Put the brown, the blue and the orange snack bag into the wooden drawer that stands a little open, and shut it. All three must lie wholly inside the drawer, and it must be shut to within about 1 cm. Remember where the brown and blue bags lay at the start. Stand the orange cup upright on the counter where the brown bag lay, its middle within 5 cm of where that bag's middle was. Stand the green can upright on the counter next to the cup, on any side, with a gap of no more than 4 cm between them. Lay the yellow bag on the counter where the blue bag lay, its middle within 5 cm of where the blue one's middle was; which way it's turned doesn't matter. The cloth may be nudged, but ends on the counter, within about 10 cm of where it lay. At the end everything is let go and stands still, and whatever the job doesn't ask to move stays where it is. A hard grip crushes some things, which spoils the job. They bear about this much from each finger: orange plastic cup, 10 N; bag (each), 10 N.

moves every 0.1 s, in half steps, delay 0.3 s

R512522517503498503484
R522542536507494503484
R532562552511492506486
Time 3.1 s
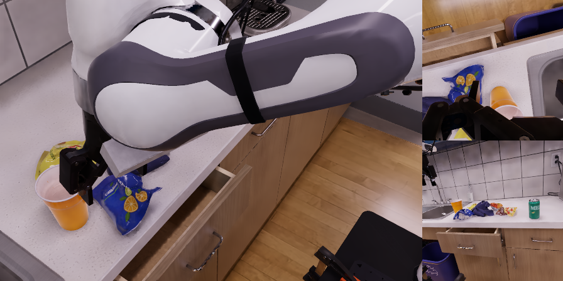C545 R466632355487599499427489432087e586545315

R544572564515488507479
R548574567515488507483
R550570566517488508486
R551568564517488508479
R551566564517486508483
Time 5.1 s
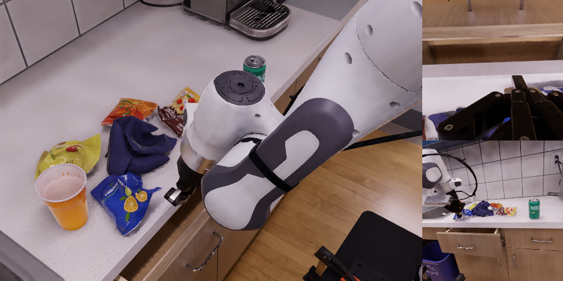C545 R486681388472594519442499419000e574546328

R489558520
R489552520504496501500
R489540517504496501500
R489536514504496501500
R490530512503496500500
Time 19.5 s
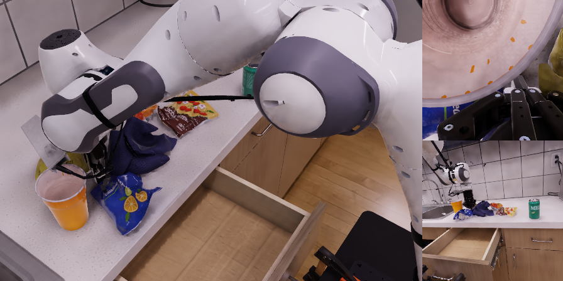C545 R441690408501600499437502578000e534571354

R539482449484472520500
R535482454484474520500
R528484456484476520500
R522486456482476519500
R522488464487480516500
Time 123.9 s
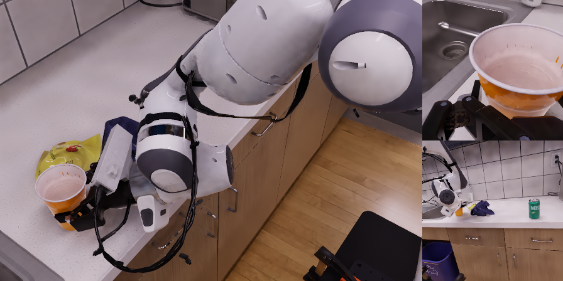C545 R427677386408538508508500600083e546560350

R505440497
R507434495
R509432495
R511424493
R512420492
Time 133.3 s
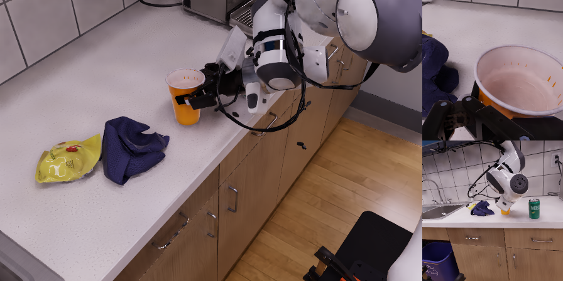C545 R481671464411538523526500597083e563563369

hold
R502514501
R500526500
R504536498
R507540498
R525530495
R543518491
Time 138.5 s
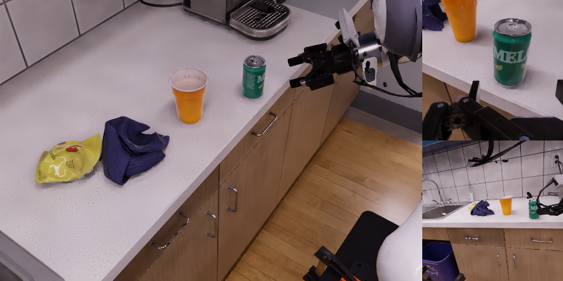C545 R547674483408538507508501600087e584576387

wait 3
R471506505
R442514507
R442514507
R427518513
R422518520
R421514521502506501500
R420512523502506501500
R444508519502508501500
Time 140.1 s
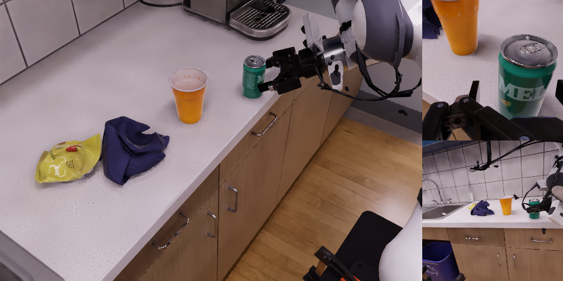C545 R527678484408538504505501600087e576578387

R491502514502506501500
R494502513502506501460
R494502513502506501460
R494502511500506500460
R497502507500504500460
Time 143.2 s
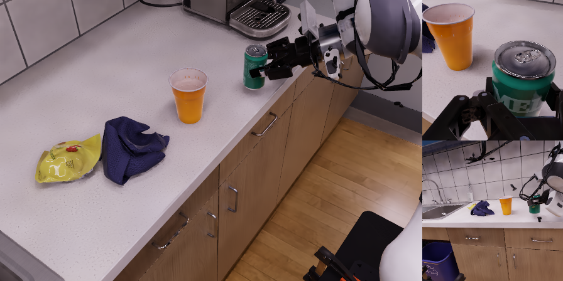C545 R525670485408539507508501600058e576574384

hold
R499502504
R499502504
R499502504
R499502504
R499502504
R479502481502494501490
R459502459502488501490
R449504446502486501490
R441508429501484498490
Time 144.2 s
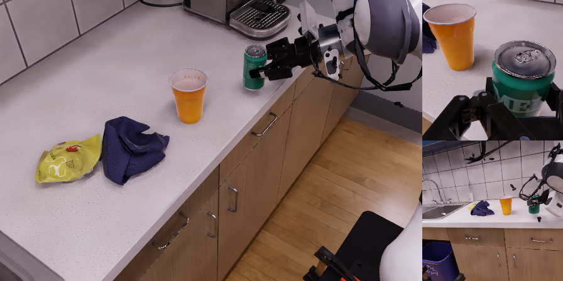C545 R524670485408538507508501600058e575574384

R439508420501484498490
R446502418503484500490
R454502424503486500490
R462502433503488500490
R470502442503490500490
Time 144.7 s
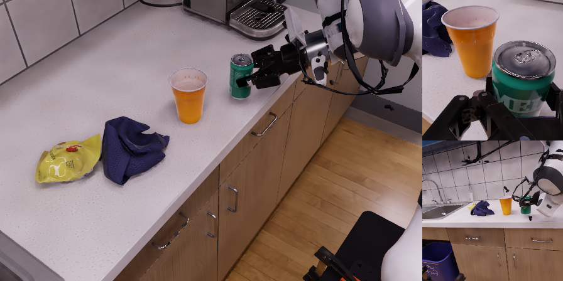C545 R515672477407538499499502600058e572573383

R476502450504490498490
R485500462506492499490
R488504470506496499490
R492506478
R492510481
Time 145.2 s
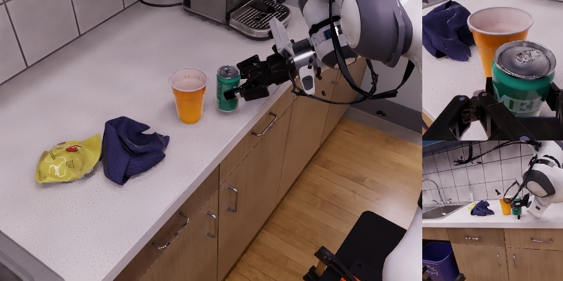C545 R507674468408537492492503600058e570572381

R493508487
R495512491
R495514493
R497518495
R497516497
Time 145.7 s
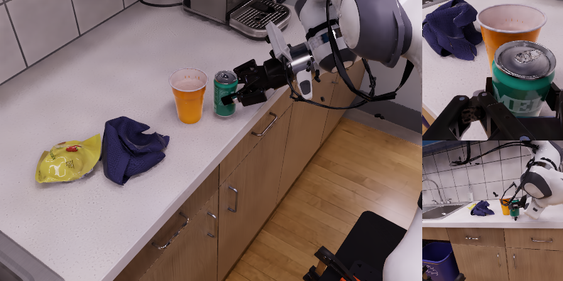C545 R506675465408537490490502600058e569572381

R496514499
R497512500
R496510502
R496510502
R496508502
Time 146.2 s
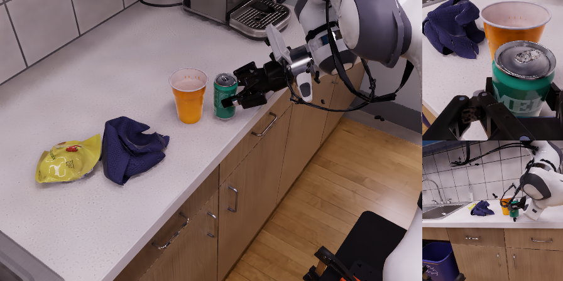C545 R506676464408537490490502599058e569572381

R499504502
hold
R503498503
R503498503
hold
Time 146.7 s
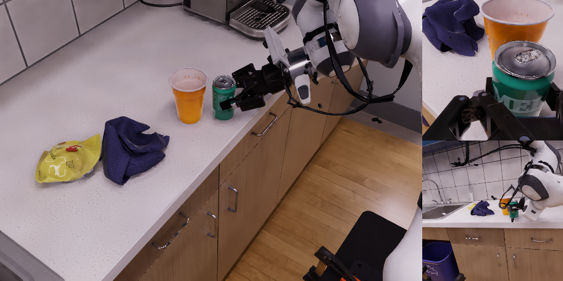C545 R505678464408538491490501600058e569572381

hold
hold
hold
hold
R498498499500498500518
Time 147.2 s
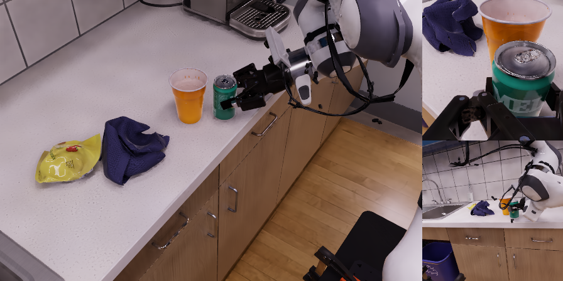C545 R505678464408538492491500600058e569572381

R498498499500498500518
R500498500500500500518
R500498500498500499512
hold
hold
hold
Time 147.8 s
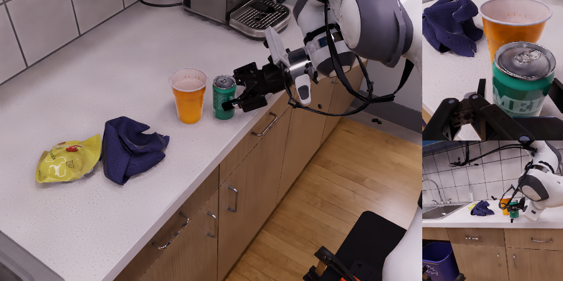C545 R505678464408538492491500600075e569572381

hold
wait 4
R506500499500498500511
R511500499500498500511
R540490501500498500509
R567482503
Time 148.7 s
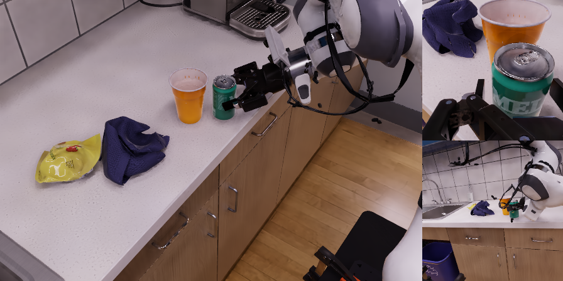C545 R505677464408538492491501600078e569572381

R567480503
R568442501
R564412498
R532400490503494497500
R502400481505492494500
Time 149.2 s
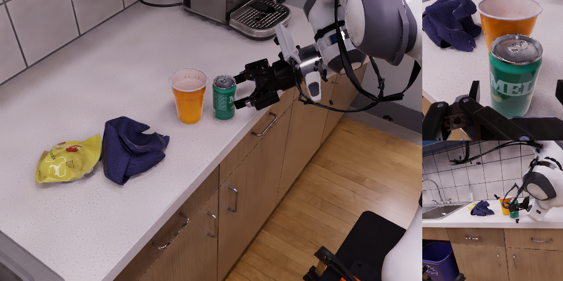C545 R512676466408538493492501600087e571571380

R466426470514482486494
R442456458522474479494
R421486454527470473495
R413502455528470471500
R431510465523476478500
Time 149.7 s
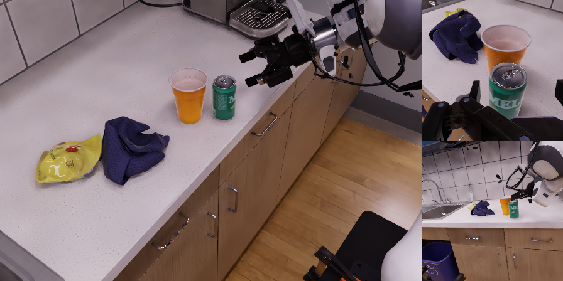C545 R516660466409541490487496599084e574564374

R434510467525476479500
R434510470528474479500
R449510477525476482500
R438506475526474480493
R430506475530472478493
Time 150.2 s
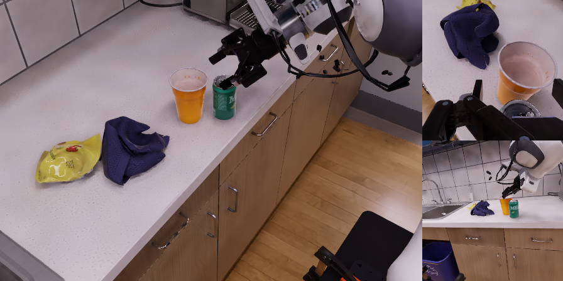C545 R500658459419556483471486595081e568561368

R443506482525476482495
R432504479526474480500
R428506478528472479500
R441506483525476482500
R433506481525476479500
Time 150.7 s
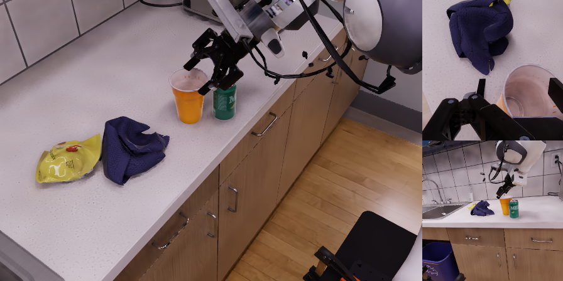C545 R488659454429568481455478587074e563559364

R430506479526474477500
R441506483521478481500
R433504481524476480494
R427508482526474477494
R438510488521478481495
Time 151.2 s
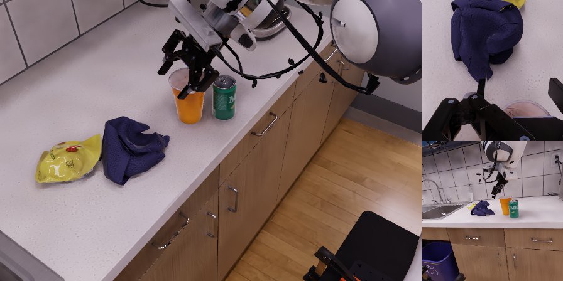C545 R475659449441579482440472575074e558559361

R427512485522478479500
R423516487525474476500
R435520494522478479500
R425520491523476478500
R419522491525474476500e450534508
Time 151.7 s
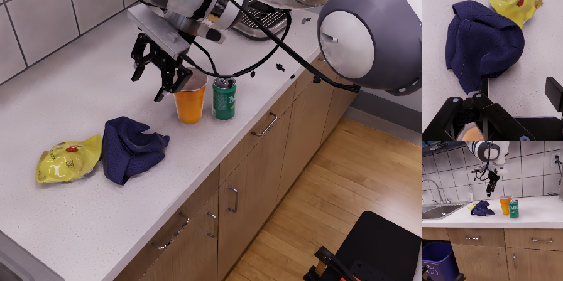C545 R463657444453587486427470561068e553560357

R434520498521478481500e456532510
R424520495522478479493
R420520494525476476493
R431520496522478479495
R422520491523476478500
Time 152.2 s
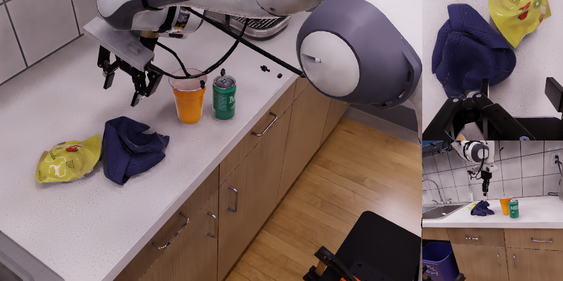C545 R451658439466594493416472546067e546562355

R419522491525472476500
R437522498520478478500
R436528497523476475500
R436532497525472472500
R438540497528470469500
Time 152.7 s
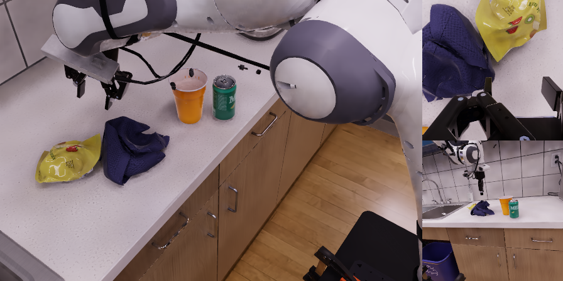C545 R437658435476597504408476530060e539567354

R440544495526472467500
R453544501523476472500
R468546508519480477500
R483546512516484480500
R493544515514486480500
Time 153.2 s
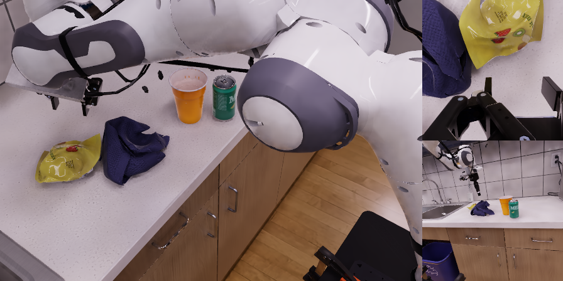C545 R426661432488598516402486512060e530574352

R496540512511488483500
R495536509510490485500
R497534507510490485500
R497534507510488485500
R495534506509488486500
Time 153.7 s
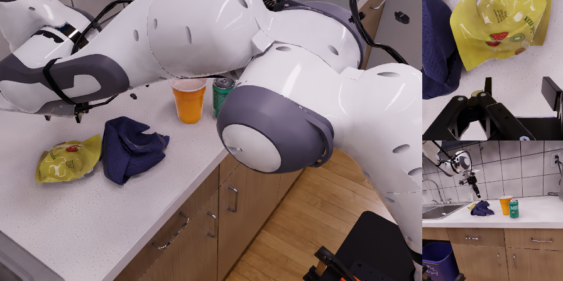C545 R422666432494597524400493504060e524579351

R498530506507490488500
R499524507506492489500
R500518510505494491500
R500516510503494493500
R501516508503494493500
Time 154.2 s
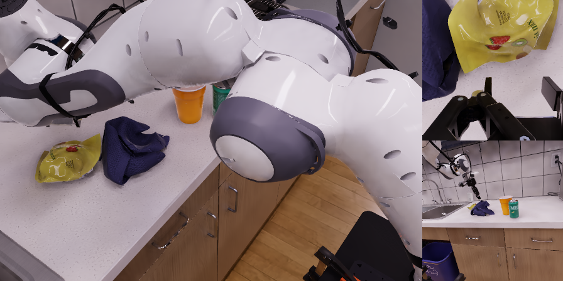C545 R421669431497596527400497500060e522581350

R501516508503494493500
R501516506502496494500
R500512503501496496500
R502506501
hold
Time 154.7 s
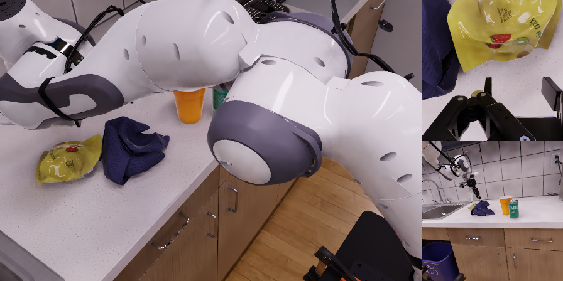C545 R421670432498596529400498499060e521582350

R503496500
R501494498
R503496497
hold
R503500497
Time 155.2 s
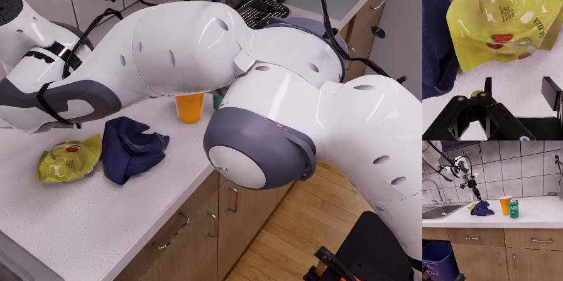C545 R421672433499596529400500497061e520584350

R503500497
R503500497
R503500497
R493522515503496500500
R484544533507490501500
R476558545510488500500
R474578548509490502500
R472590544507494503500
R475584534507496503500
R475572524505496504500
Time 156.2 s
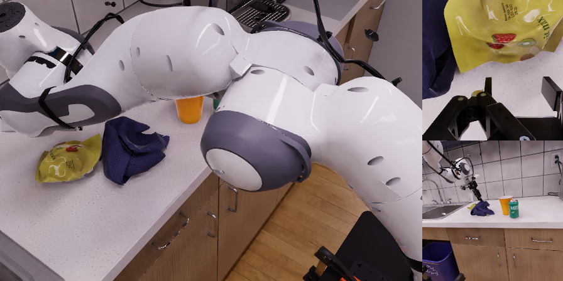C545 R421676435499595530400501494061e519586351

R479546504499496504500
R480522486492496504500
R473508463485482503500
R470502442475470503500
R472502426470462499500
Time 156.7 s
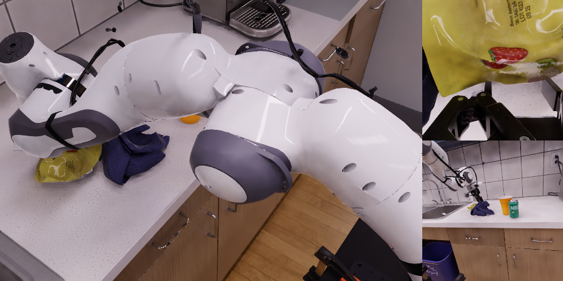C545 R420689438500595532400503492061e516594354

R479500418468458498500
R485496413468456495500
R491494410468454495500
R497494408469454493500
R502494409471452492500
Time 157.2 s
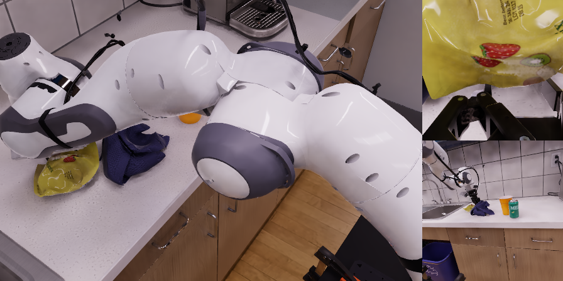C545 R416691427498598519404503472061e517594355

R508494417478452495500
R509494425484450497500
R515494430490448500500
R525494430493448499500
R533492434496446502500
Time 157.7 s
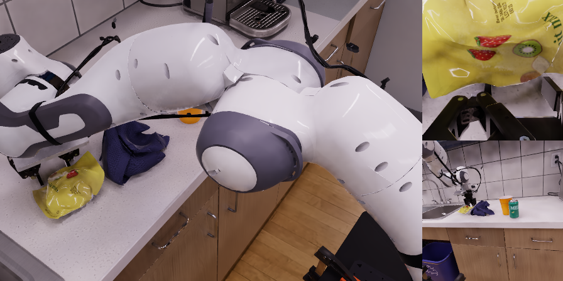C545 R416691412501600504417503444061e518592355

R538492438497446503500
R544492443500446503500
R550492445500446503500
R553492448502444504500
R556492450501444506500
